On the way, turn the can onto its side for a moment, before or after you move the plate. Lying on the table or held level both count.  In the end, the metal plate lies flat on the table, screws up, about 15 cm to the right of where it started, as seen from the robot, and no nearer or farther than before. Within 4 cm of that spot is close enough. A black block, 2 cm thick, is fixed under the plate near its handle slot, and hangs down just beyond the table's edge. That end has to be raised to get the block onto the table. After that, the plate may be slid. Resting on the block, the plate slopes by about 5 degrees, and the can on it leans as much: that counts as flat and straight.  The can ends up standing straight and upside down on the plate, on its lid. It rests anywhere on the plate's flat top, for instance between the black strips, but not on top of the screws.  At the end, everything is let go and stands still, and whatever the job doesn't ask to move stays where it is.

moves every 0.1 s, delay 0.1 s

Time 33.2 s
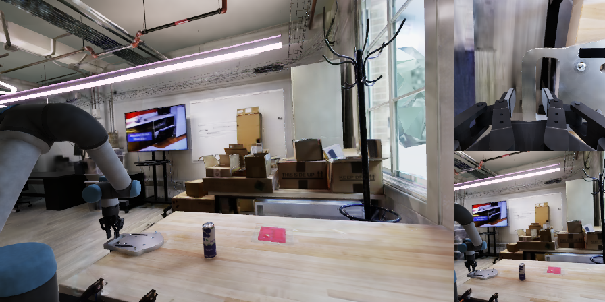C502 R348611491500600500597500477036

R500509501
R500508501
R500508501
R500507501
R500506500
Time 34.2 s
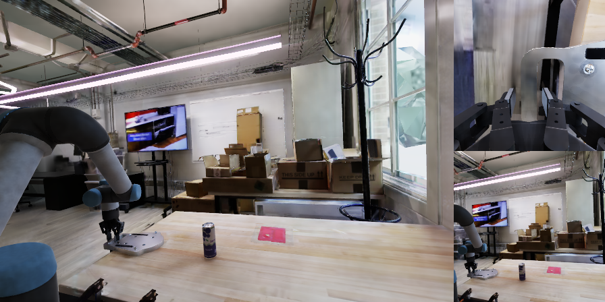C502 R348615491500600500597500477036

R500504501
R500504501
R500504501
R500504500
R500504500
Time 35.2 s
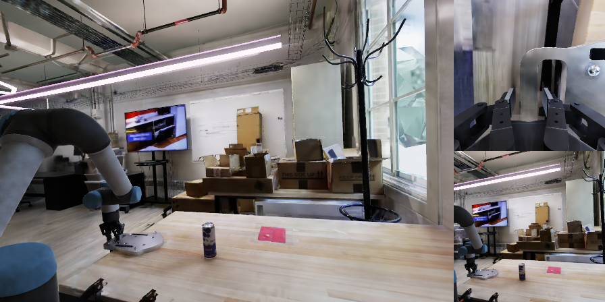C502 R348618491500600500597500477036

hold
R500499501500500500464
R500499501500500500464
R500499501500500500464
hold
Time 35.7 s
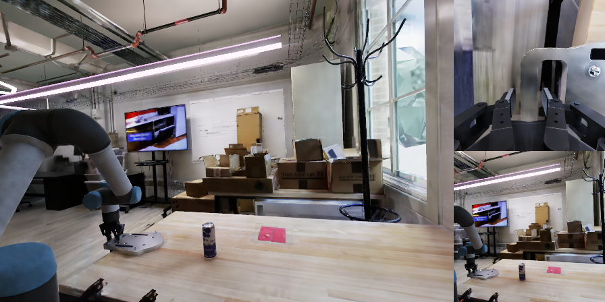C502 R348618491500600500597500477028

R500499500500500500479
R501500500500500500481
R501500500500500500481
R501500500500500500481
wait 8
R501493500500501503490
R501485500501501506490
R502477500502501509490
R502471500503500511490
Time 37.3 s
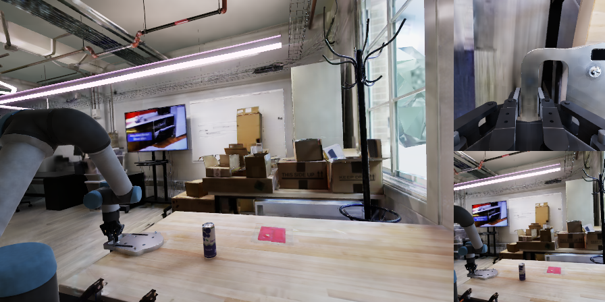C502 R348617491498600500597502477019

R503471500503500511490
R503473500503500510490
R508479499502500507490
R513485497502500504490
R518490496
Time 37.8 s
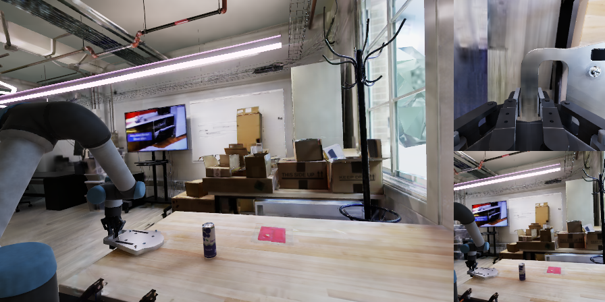C502 R348611491488599502597512478019

R522493495
R524494494
R524495495
R525495494
R525496495
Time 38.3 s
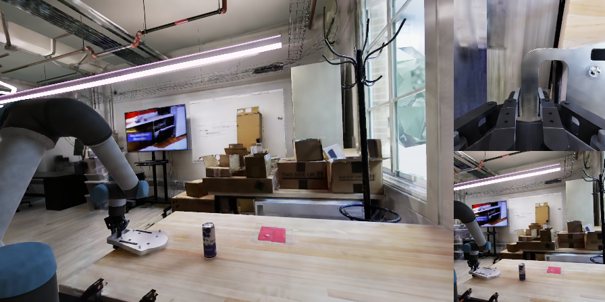C502 R354610489487599502597513478019

R525496495
R524496495
R524496495
R525497494
R525497494
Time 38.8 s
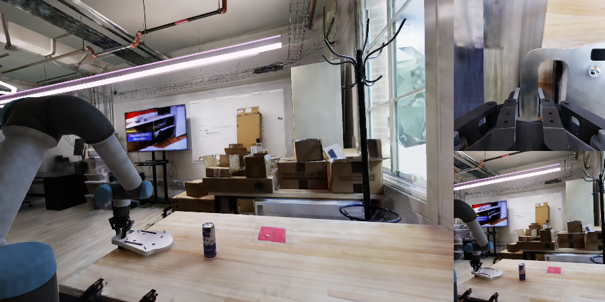C502 R361610486487599502597513478019

R525497494
R525497495501501499490
R525497495
R525498495
R524498495
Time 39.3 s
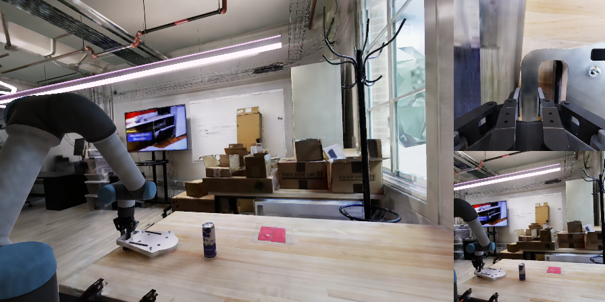C502 R368610484487599502597513478019

R524498495
R522498495
R521497495
R519497496
R518497497501500499490
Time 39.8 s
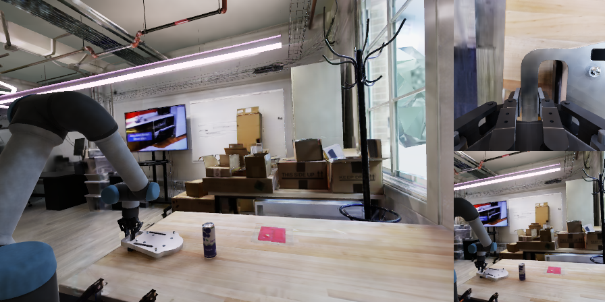C502 R374611482488599502597512477019

R516497497
R515497498
R514497498
R513497498
R512497498
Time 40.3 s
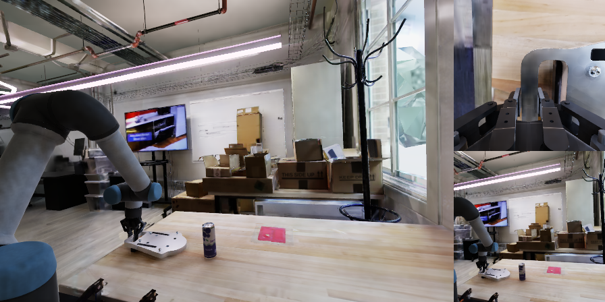C502 R378611481488599502597512478019

R511497499
R510497499
R509497499
R508497500
R507497500
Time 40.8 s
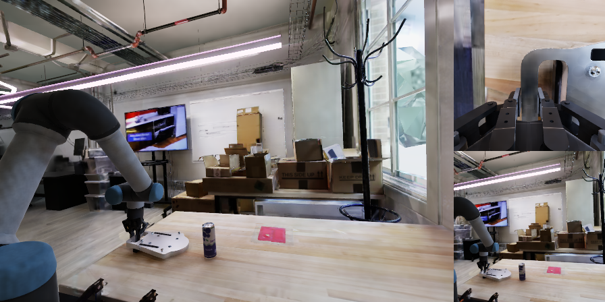C502 R381611480489599502597512478019

R507497500
R507497500
R507497500
R506497500500501499490
R506497500
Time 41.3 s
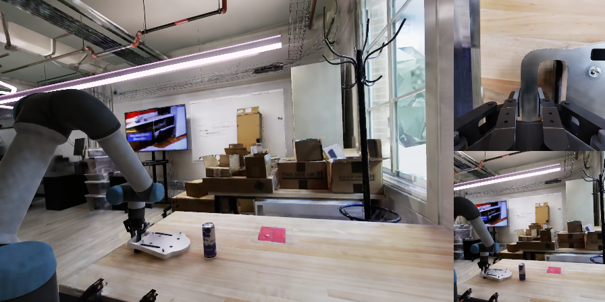C502 R383611480489599502597512478019

R505497500
R505497501
R504498501
R504499501501501499490
R504499501
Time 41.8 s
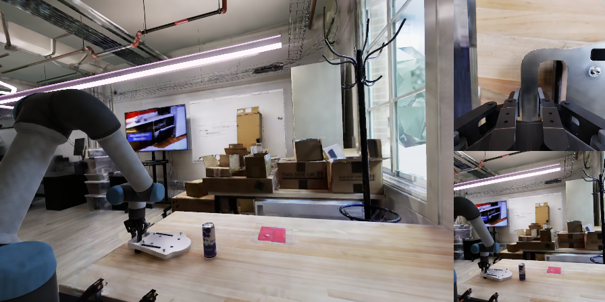C502 R383611479489599501597511478019

R504500501501501498490
R503500501
R503500501
R502500501
hold
hold
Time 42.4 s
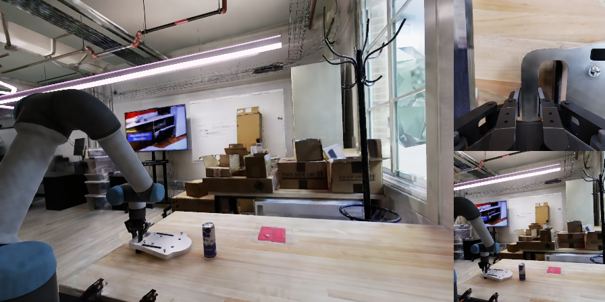C502 R384612479491600502597509477019

hold
hold
R500499500500500500517
R500499500500499500517
R500499500500499500517
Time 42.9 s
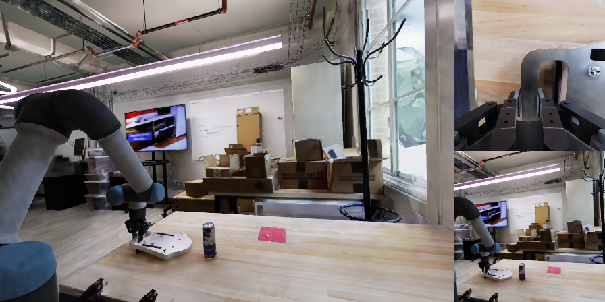C502 R385612479491600502597509477019

R500499500500499500517
R500493500500500500510
R501487500
R502474499
R503463499
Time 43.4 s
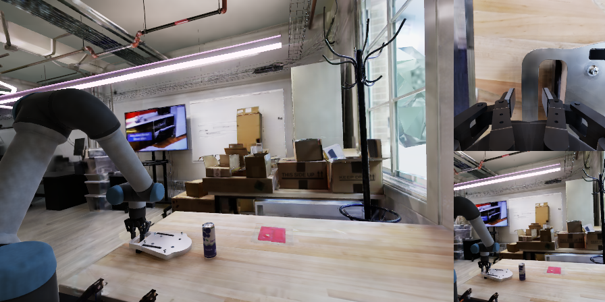C502 R385610479491600502597509477036

R520455490506495503540
R536451482512490506540
R551449473518486508540
R561449467522483510540
R566449464524482511534
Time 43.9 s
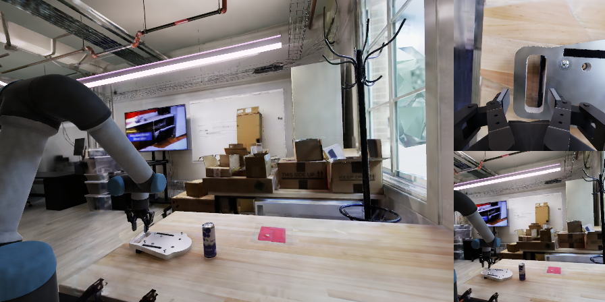C502 R392597476487599509598514485058

R551461471519486509520
R552461470520485509509
R553461469521485509508
R558457466522483510500
R563453463524482511500
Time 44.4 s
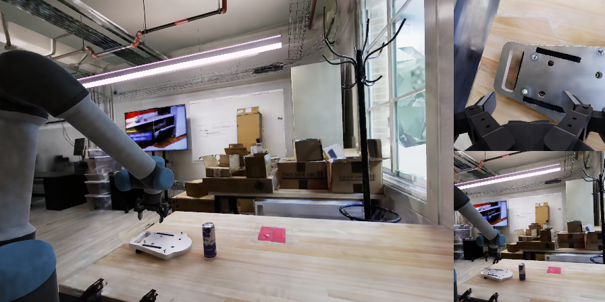C502 R409584467474593527597525506085

R566451462525481511500
R551462470520486509500
R552461470520486509500
R554459470521486509500
R560454467523484510500
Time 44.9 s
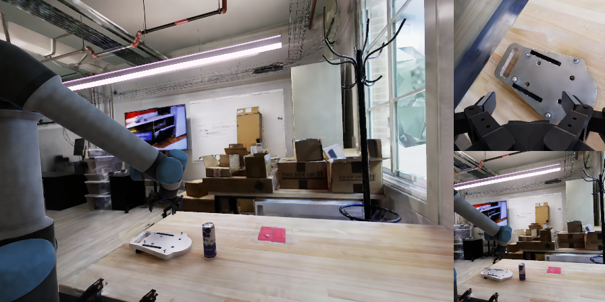C502 R426571456459582541590531529085

R565450464525483511500
R551460472520487509500
R552459471520486509500
R554458470521486509500
R560454466523484510500
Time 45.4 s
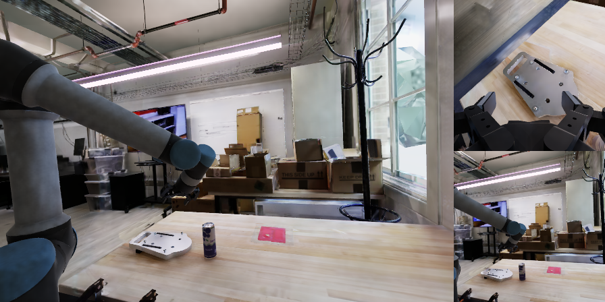C502 R442559447444567549581531550085

R565451463525483511500
R552461471519487509500
R537472479514491507500
R522484488508495504500
R512492494504498503500
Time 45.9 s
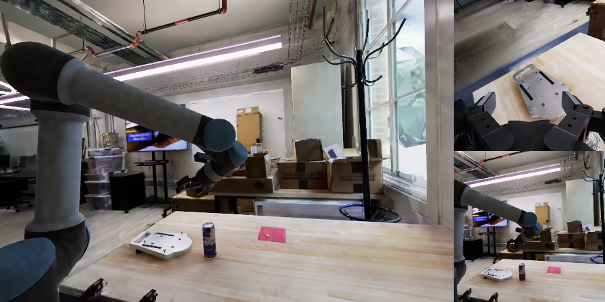C502 R458547438431551551569525568085

R506497497
R504499498
R502500499
hold
hold
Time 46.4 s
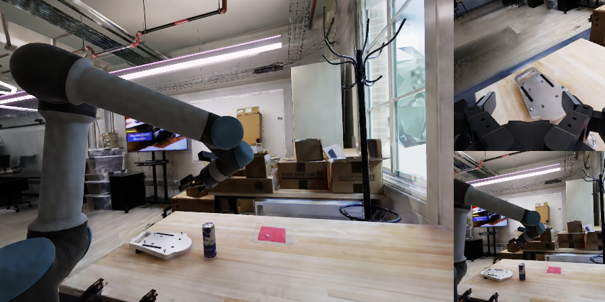C502 R460545437429548552568525569085

hold
hold
hold
R502503501501499500500
R510509503502497500500
R523520505505493502500
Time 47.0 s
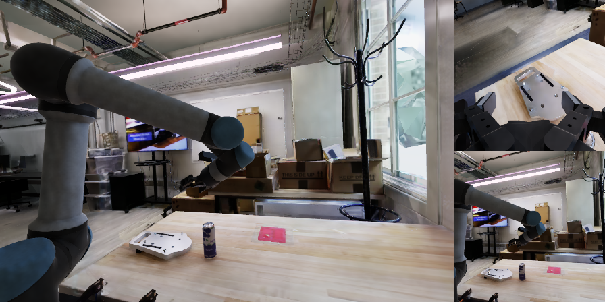C502 R460545437429548552568525569085

R537533507508490503500
R549549509512486505500
R557565509515483507500
R561581509518482509500
R559594508521482510500
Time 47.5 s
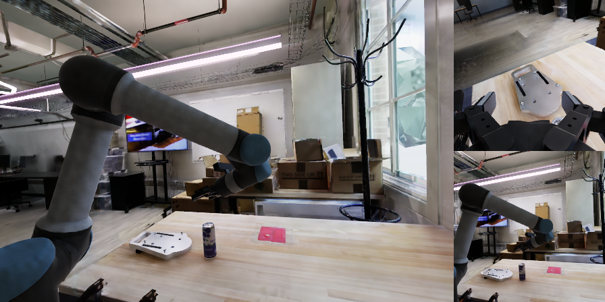C502 R472556439423541548559520578085

R554603507522483511500
R545606505523485511500
R535602503521487510500
R525590501519490509500
R515569500514492507500
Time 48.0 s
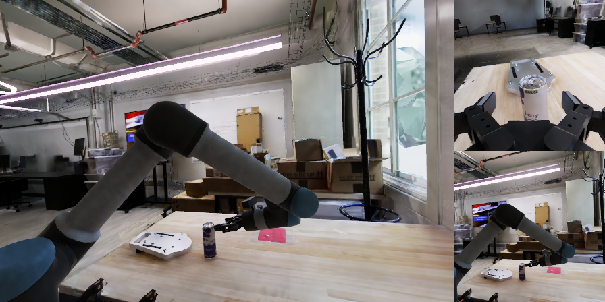C502 R488585440412522541544507590085

R508546500509495505500
R503527500505497503500
R501514500503498501500
R500507500
R499503500
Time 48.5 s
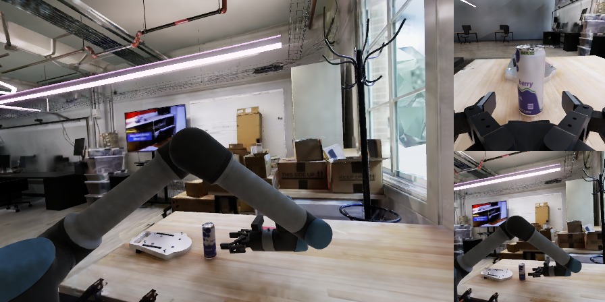C502 R491599440409514539539501592085

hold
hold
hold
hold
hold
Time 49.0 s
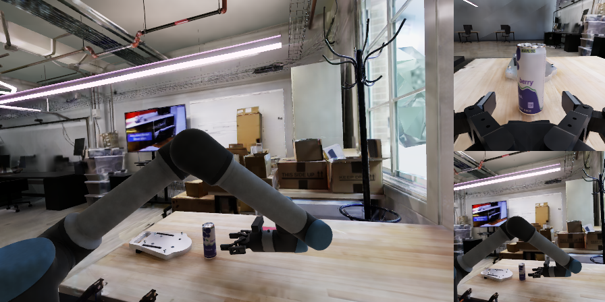C502 R491600440409514538539500592085

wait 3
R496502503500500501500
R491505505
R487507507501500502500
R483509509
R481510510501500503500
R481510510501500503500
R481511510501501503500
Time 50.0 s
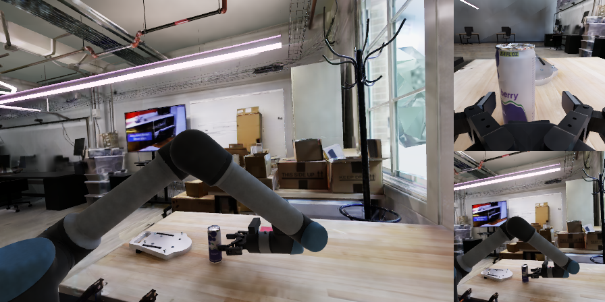C502 R487602442408512538538500592085

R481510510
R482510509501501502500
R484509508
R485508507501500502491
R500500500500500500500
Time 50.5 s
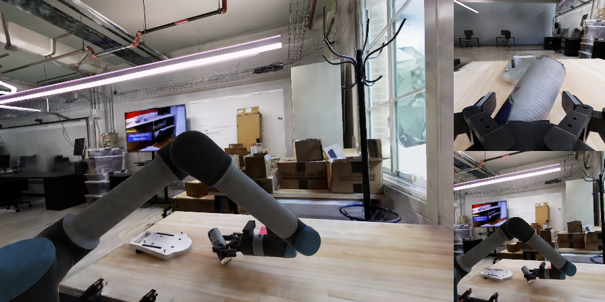C502 R482604445408510539539500592085

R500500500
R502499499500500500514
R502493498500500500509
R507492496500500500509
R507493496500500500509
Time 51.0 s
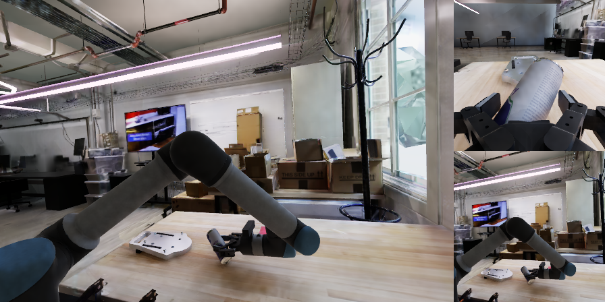C502 R482603445408509538538500592080

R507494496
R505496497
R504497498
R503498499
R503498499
